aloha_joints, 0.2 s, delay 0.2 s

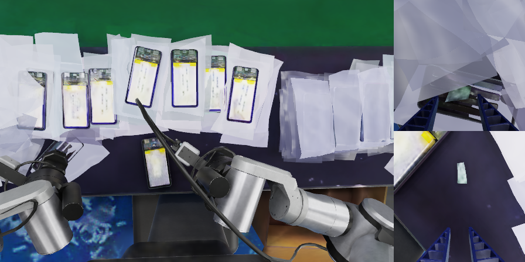R joints -15 -34 56 -131 -25 94 -74, 137 -73 45, 2 21 -98, 81 -58 -11, 25. L joints -7 66 -61 -135 8 89 -46, 150 331 36, 21 37 -91, 87 -50 -1, 51. Camera 290 -15 839, -8 -5 -100, -2 -100 5
[-0.116, 1.153, -1.064, -2.356, 0.144, 1.559, -0.794, 0.50, -0.258, -0.602, 0.982, -2.287, -0.443, 1.640, -1.287, 0.24]

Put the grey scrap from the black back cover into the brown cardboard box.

[-0.116, 1.153, -1.064, -2.356, 0.144, 1.559, -0.794, 0.50, -0.367, -0.485, 1.066, -2.168, -0.375, 1.660, -1.209, 0.24]
